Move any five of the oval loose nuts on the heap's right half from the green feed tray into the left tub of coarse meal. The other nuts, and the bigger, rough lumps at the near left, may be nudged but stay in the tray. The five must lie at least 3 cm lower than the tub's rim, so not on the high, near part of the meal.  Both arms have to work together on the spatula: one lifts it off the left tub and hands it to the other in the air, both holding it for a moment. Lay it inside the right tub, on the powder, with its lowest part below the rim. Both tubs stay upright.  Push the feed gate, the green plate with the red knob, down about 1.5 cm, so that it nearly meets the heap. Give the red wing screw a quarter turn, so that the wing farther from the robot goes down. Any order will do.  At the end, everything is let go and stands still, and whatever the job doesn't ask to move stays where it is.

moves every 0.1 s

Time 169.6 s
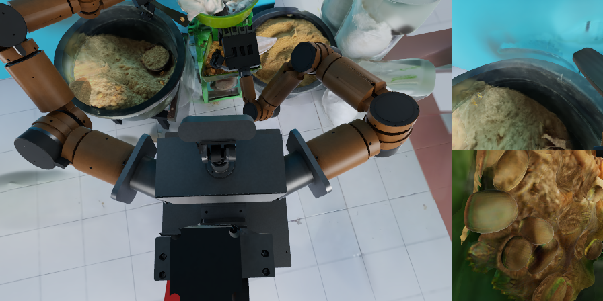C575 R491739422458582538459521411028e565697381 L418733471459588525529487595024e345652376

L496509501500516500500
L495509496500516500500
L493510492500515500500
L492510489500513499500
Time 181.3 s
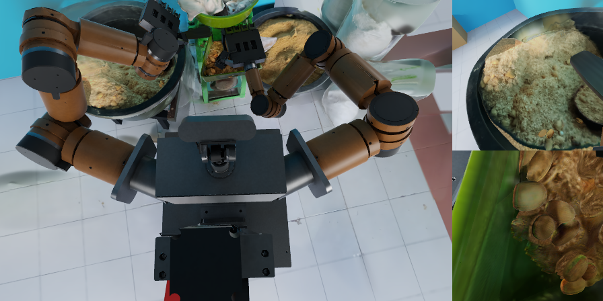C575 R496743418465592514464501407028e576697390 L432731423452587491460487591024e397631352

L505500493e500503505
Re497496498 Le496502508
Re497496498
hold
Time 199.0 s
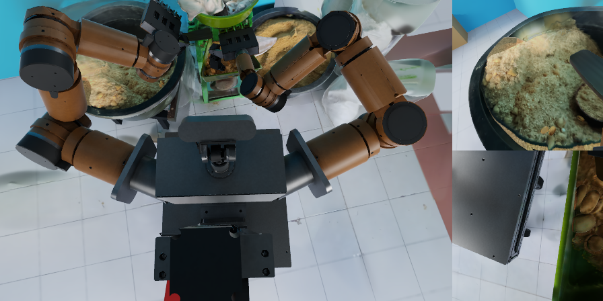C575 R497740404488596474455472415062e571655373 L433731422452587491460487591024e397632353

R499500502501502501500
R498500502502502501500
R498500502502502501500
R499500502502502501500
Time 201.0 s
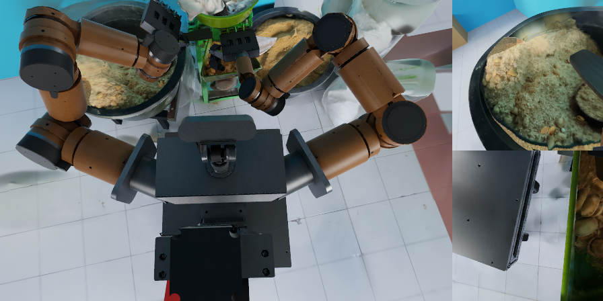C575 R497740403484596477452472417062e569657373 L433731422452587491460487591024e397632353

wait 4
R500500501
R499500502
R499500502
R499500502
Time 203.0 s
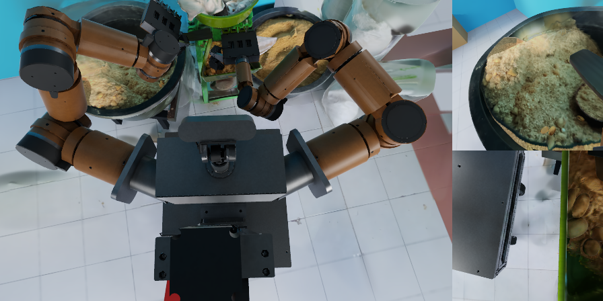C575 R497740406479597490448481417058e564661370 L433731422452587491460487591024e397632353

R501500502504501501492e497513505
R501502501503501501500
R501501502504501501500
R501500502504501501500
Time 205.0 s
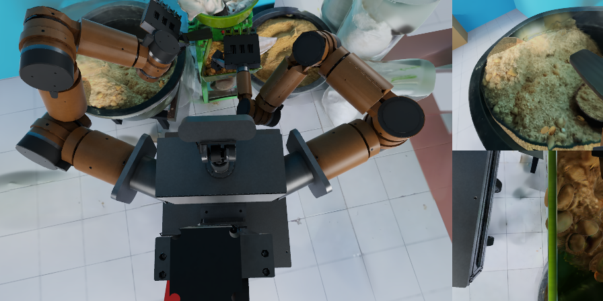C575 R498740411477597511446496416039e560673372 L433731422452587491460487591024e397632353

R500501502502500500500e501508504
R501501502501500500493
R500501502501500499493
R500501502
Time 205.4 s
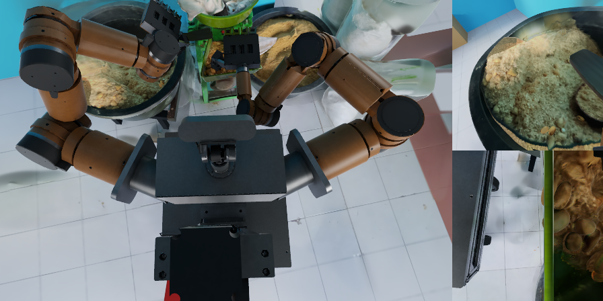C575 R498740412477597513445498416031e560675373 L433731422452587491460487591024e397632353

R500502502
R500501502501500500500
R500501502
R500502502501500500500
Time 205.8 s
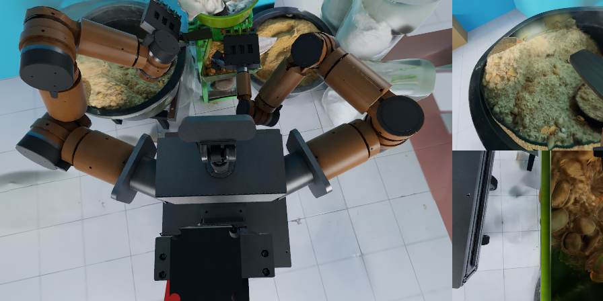C575 R498741412477596514445499416031e560676373 L433731422452587491460487591024e397632353

R500501502
R500501502501500499500
R500501502
R500501502
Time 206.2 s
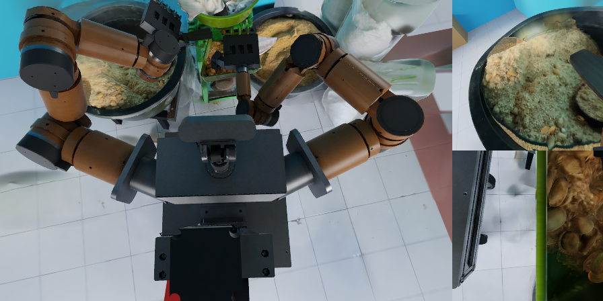C575 R498741413478596515445501416031e559677373 L433731422452587491460487591024e397632353

R500501502501500500500e501506503
R500501502e500507503
R500502502
R500501502
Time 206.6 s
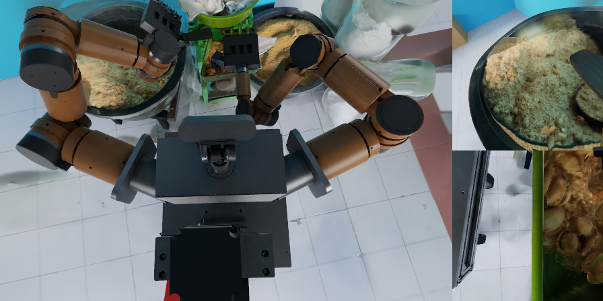C575 R498742414478596516445501416031e560678373 L433731422452587491460487591024e397632353

R500501502501500500500
R500502502
R500502502
R500501502501500500500
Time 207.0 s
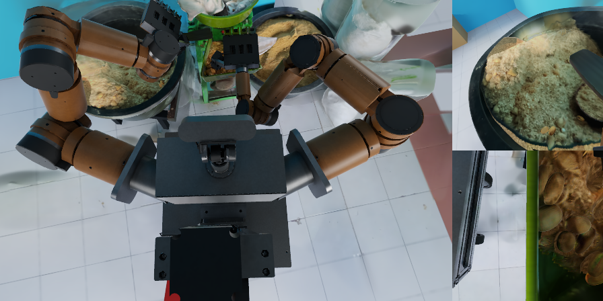C575 R498742415478596517445502416031e559679374 L433731422452587491460487591024e397632353

hold
hold
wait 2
R500500500499500500500
R499500499498499500500
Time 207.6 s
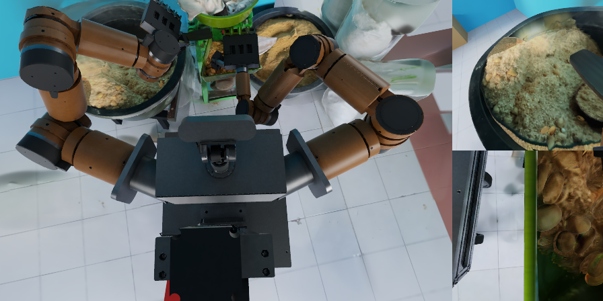C575 R497742415478596516446502416031e560679374 L433731422452587491460487591024e397632353

R499500498498499501500
hold
R499500499499499500500
R499500499498498500500
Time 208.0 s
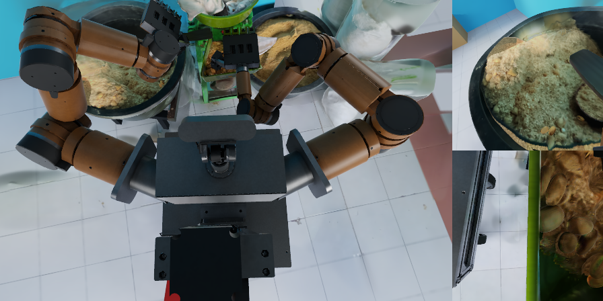C575 R497742414477596514447500415031e561678374 L433731422452587491460487591024e397632353

R499500499497498501500
hold
R499500499498499500500
R498500498497499500500e505502506
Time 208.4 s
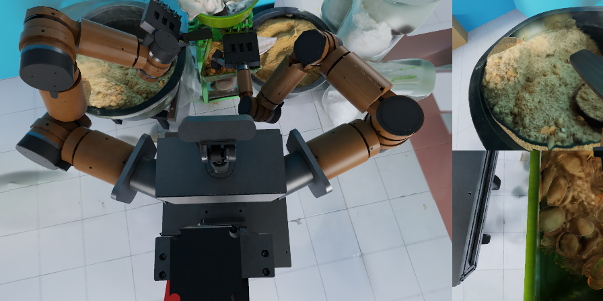C575 R496742413477597509449496414031e562677376 L433731422452587491460487591024e397632353

R499500499497499500500e506503507
R499501500
R499500500497499500500
R498501499496498500500
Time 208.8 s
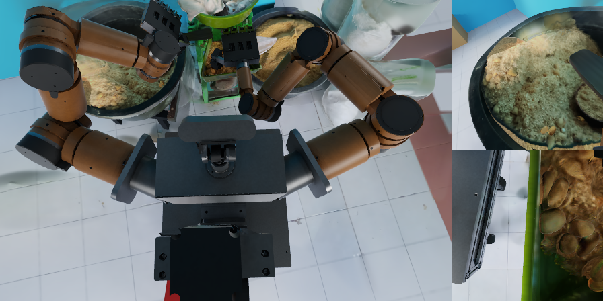C575 R496743413477597505450493414031e564677378 L433731422452587491460487591024e397632353

R498501499496499500500
R499501499496499499500
R500500500500500500500
R500500500500500500500
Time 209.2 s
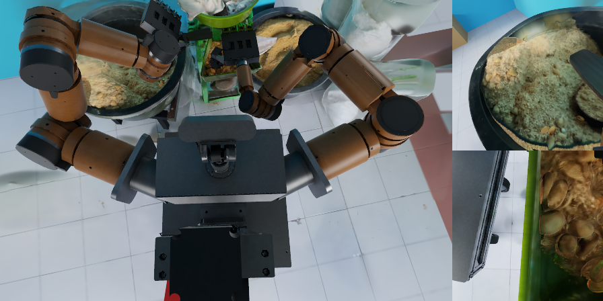C575 R496743413478597501451490413031e566675379 L433731422452587491460487591024e397632353

hold
R500499500
hold
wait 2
R501500501501501500500
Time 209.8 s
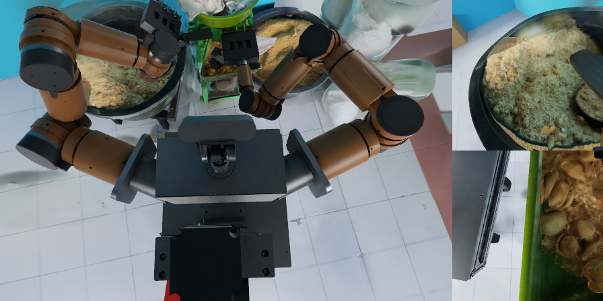C575 R496743413478597501451490413031e566675379 L433731422452587491460487591024e397632353

R501499502503501501500
R500500502503501501500
hold
R500500501502501500500
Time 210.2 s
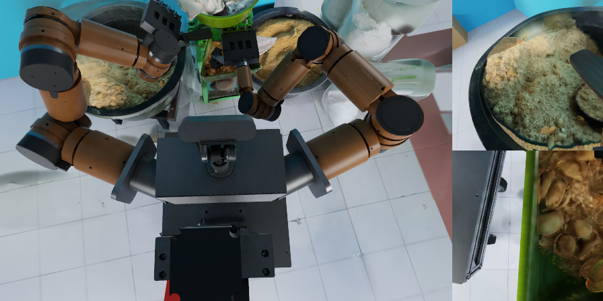C575 R496743413477597504450492414031e565677378 L433731422452587491460487591024e397632353

R501499502504502501500
R501499502504502501500e497511501
R500500502503501500500e498511501
hold
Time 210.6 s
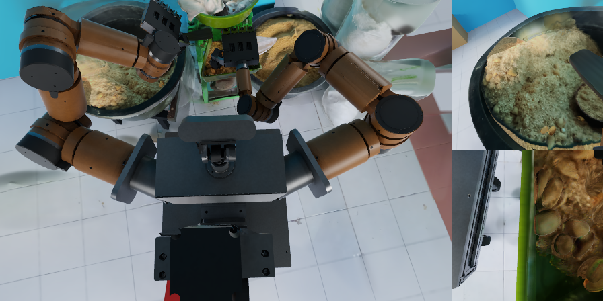C575 R496743414476597509449495414031e563680378 L433731422452587491460487591024e397632353

R501500502502501501494
R501500503504502501494
R501500502504502500500
hold
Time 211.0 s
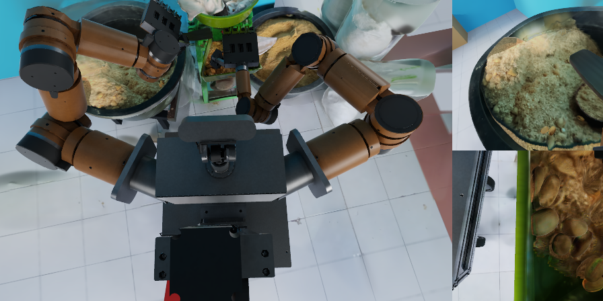C575 R496743415475596514447499415025e562682377 L433731422452587491460487591024e397632353

R500501501502501501500
R500501502503501501500
R501501502503501501500
R501501502
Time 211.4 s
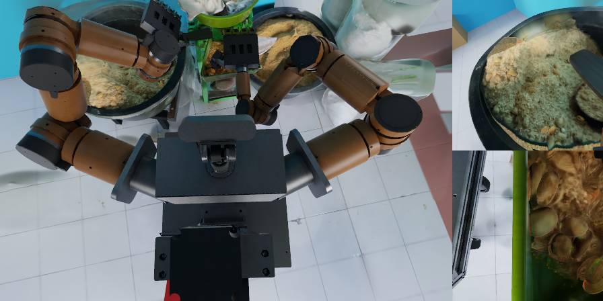C575 R496743416474595518446501416025e561684376 L433731422452587491460487591024e397632353

hold
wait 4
R500501500
R500502500
R500500500
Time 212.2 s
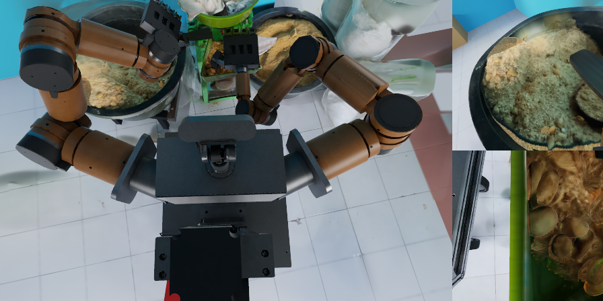C575 R496743416474595518446501416025e561684376 L433731422452587491460487591024e397632353

R500500500
R500499500
R501498499
hold
hold
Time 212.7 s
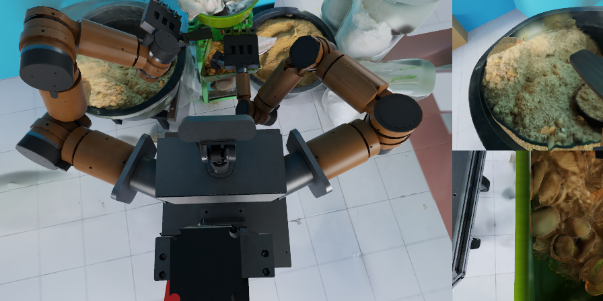C575 R496743416474595518446501416025e561684376 L433731422452587491460487591024e397632353

hold
hold
R500501500
hold
R500501500
hold
R500502500
hold
R500500500
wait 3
R500500500501500499500
R500500501502500499500
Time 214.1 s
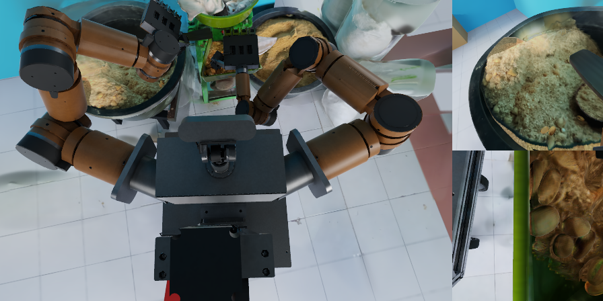C575 R496743416474595519446502416025e560685376 L433731422452587491460487591024e397632353

R501500501502500499500
R501500501502500498500
R500500502
R501500502501500498500
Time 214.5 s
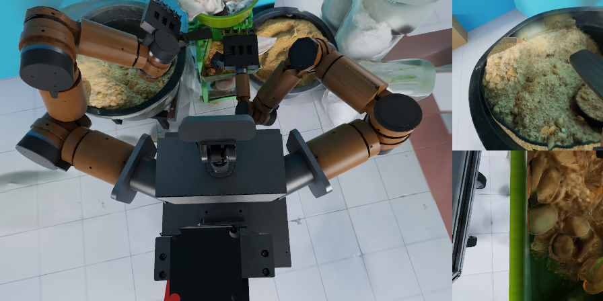C575 R497743417476595521446505416025e560685376 L433731422452587491460487591024e397632353

hold
R500500501
R501500502
R501500502
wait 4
R501499501
hold
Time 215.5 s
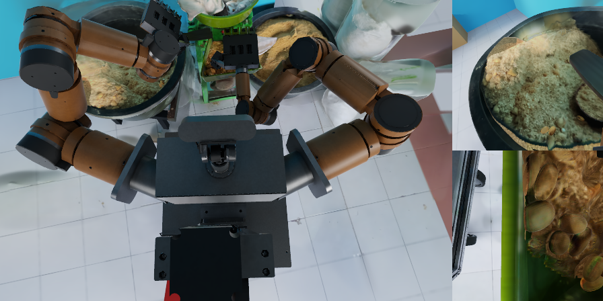C575 R497744417477595521446505416025e560685376 L433731422452587491460487591024e397632353

R500500500
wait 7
R500500501499500500500
R500500501498500499500
R501500501499500498500
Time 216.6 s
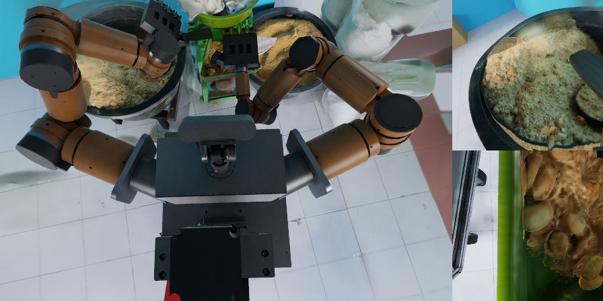C575 R497744417478596520446505416025e560684376 L433731422452587491460487591024e397632353

R501500501499500498500
hold
R501500501499500499500
R501501501
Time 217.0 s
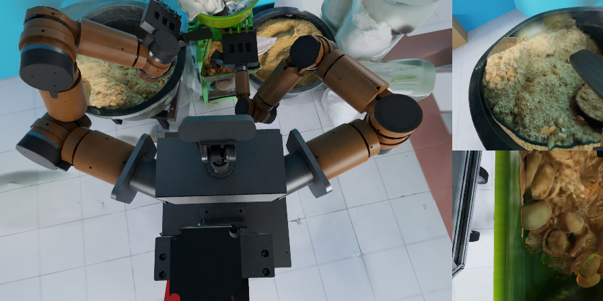C575 R497744418480596519446505416025e561683376 L433731422452587491460487591024e397632353

R501500502
hold
R500500500
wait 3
R500501500499500501500
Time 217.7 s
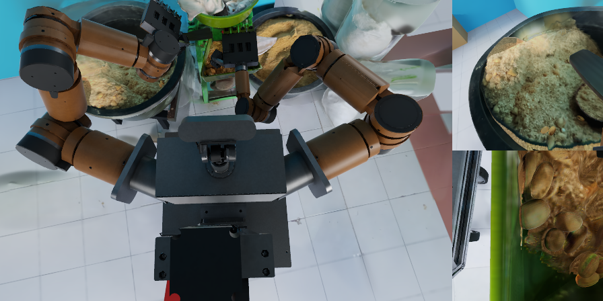C575 R497744418480596518446505416025e561683376 L433731422452587491460487591024e397632353

R500501500498500502500
R500501500
R500501500498501501500
R499502499498501501492
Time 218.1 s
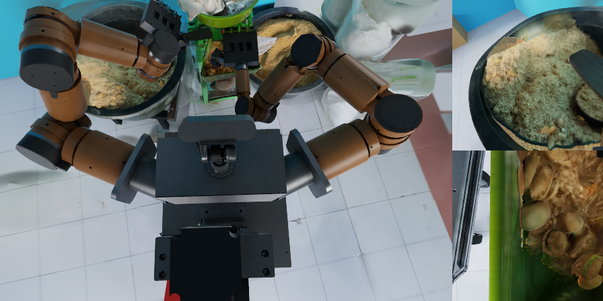C575 R497744418478596516445501416021e562683377 L433731422452587491460487591024e397632353

R499502499499500501492
hold
hold
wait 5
R500500500501500499500
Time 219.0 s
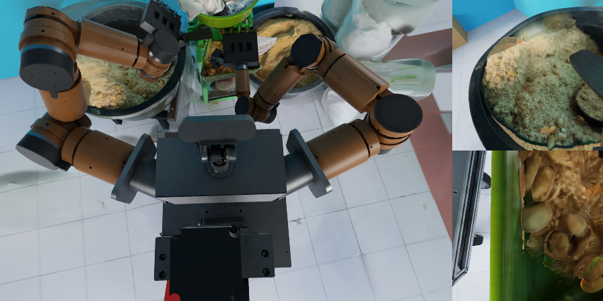C575 R497744418477596515446501416017e562683377 L433731422452587491460487591024e397632353

hold
hold
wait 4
R500500500501499499500
R500500500502499498500
